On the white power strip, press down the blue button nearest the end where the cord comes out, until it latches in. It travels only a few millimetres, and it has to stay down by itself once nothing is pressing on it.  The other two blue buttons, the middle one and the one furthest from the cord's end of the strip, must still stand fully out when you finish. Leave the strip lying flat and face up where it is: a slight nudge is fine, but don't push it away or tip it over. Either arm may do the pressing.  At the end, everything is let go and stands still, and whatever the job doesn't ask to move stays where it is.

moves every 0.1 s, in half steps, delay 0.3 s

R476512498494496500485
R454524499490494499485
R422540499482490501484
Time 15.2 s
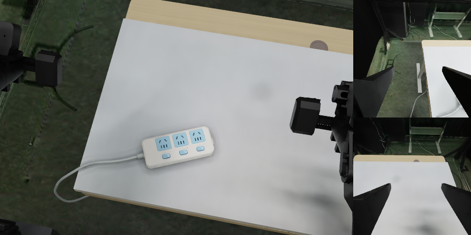C566 R574694341516566574598498481087 L427695374518565574598498478087

R406552498478488500489
R394558497476486498480
R392558497476486498492
R390560496474486498480
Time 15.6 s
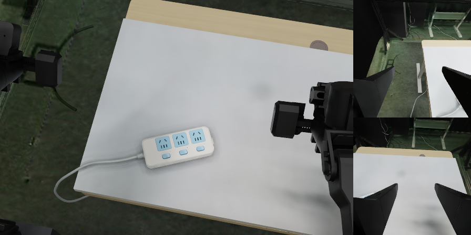C566 R559701341510574567599497488052 L427695374518565574598498478086

R390560496474486500492
R392560497474486498479
R392560497474486500493
R394562497476486500479
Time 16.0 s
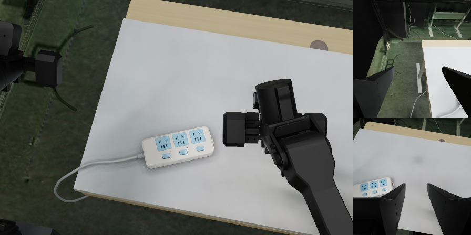C566 R540712340506583555600494498029 L427695374518565574598498478086

R394564499476486500492
R394566497474486498500
R394566497474484498500
R402566497476486500500
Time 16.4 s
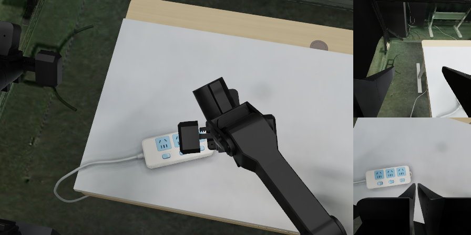C566 R519725339502592540599494509002 L426695374518565574598498478086

R408566498478488500500
R434548497484490501500
R456534497488492499500
R480516501
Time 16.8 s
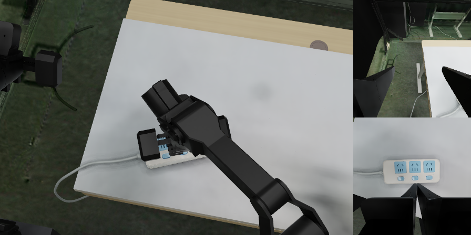C566 R496740338499598521598496521000 L426695374518565574598498478086

R492506501
hold
hold
hold
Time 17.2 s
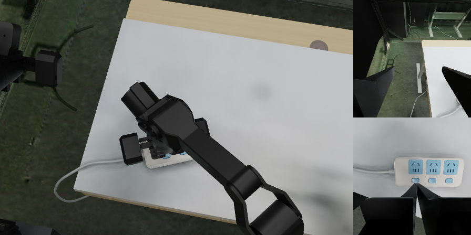C566 R491745338499599516597497524000 L426695374518565574598498478086

R500508504
R500520506
R502532506
R500536506
R500532504
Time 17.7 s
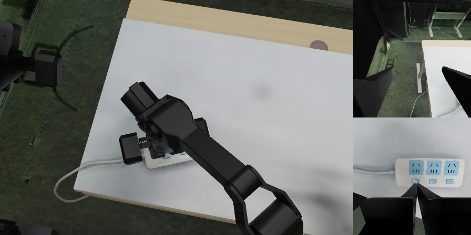C566 R490746338499599516597497524000 L426695374518565574598498478086

R502528502
R502522502
R502520500
R500518498
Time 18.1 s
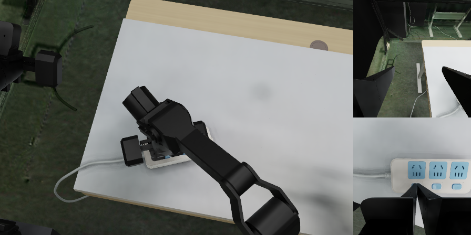C566 R490752339499599516597497524000 L426695374518565574598498478086

R500516498
R502516496
R504516496
R502514496
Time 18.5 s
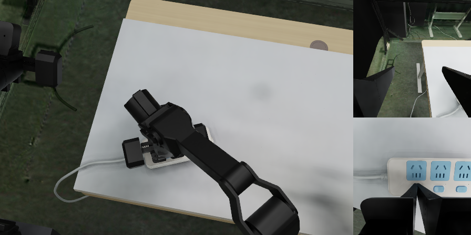C566 R491755339499599517597497524000 L426695374518565574598498478086

R502510498
R502512496
R502510498
R502510496
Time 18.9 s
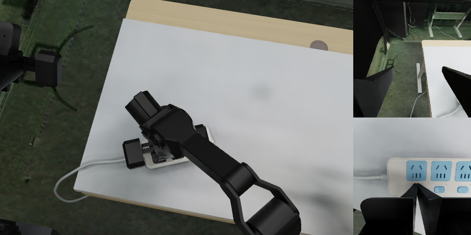C566 R491755339498598518597498524000 L426695374518565574598498478086

R502510498
R502510496
R502510496
R502490498
R502470496
R502446498500500500540
R502426500500500500540
R500418502500500500540
R500418500500500500540
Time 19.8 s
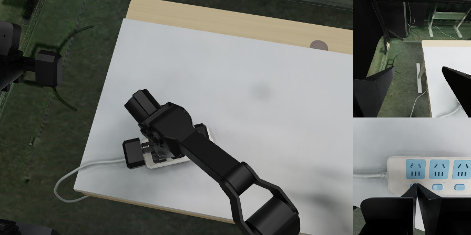C566 R491753339499599516597497524004 L426695374518565574598498478086

R500436500500500500538
R500452500500500500526
R500478500500500500505
R498494500
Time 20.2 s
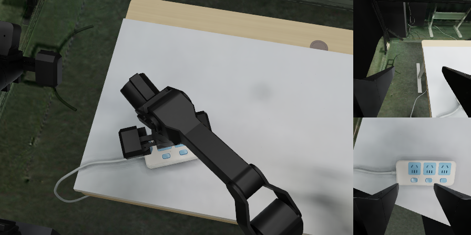C566 R491737339499599516597497524071 L426695374518565574598498478086

hold
hold
hold
hold
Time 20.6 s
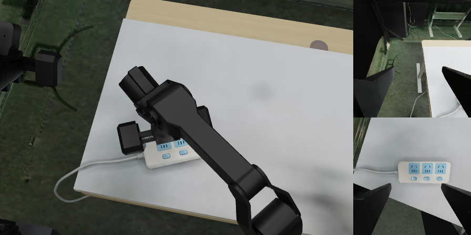C566 R491733339499599516597497524086 L426695374518565574598498478086

hold
hold
hold
hold
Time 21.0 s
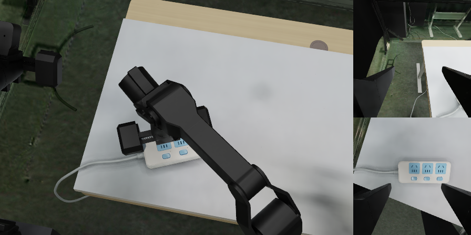C566 R491733339499599516597497524086 L426695374518565574598498478086

hold
hold
hold
hold
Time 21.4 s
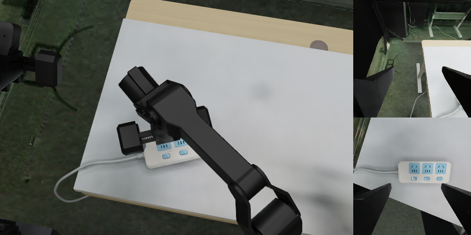C566 R491733339499599516597497524086 L426695374518565574598498478086

hold
hold
hold
hold
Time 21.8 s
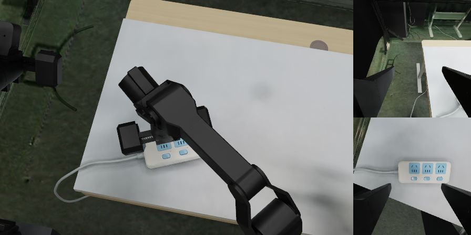C566 R490733339499599516597497524086 L426695374518565574598498478086

done
